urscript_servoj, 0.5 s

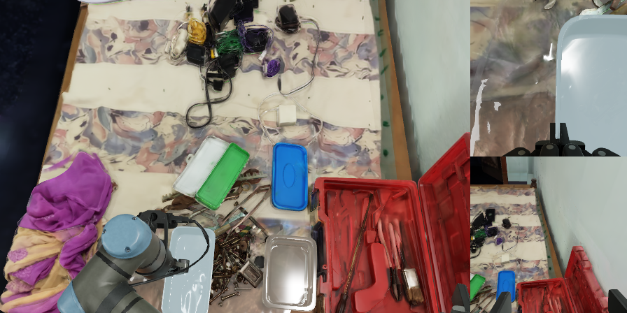R joints 68 -132 79 -91 -83 -12, 270 -235 730, 80 -20 -57, -17 -98 10, 88. L joints 58 -98 129 -124 -96 -32, 387 185 137, 1 -12 -99, -2 -99 12, 3. Camera 203 22 1160, 43 2 -90, 5 -100 0
servoj([1.1914, -2.3114, 1.3836, -1.5799, -1.4483, -0.2091]) # right
rq_move(0) # right
servoj([1.0040, -1.7121, 2.2553, -2.1637, -1.6676, -0.5533]) # left
rq_move(247) # left

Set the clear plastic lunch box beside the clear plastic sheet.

servoj([1.0569, -1.7723, 2.5540, -2.4156, -1.6904, -0.5191]) # left
rq_move(255) # left
